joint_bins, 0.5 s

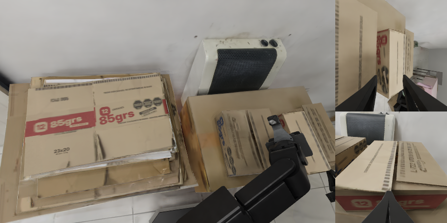R joints 27 33 5 -89 -29 3 -17, 304 -349 84, 96 15 -22, 16 -99 1, 0. L joints 31 -1 -57 91 90 52 -19, 417 -152 178, 42 -66 -62, 4 -67 75, 39. Camera 315 322 733, 38 -15 -92, -12 -99 11

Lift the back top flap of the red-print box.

128 127 127 128 129 129 128 0 128 128 128 128 128 128 128 102
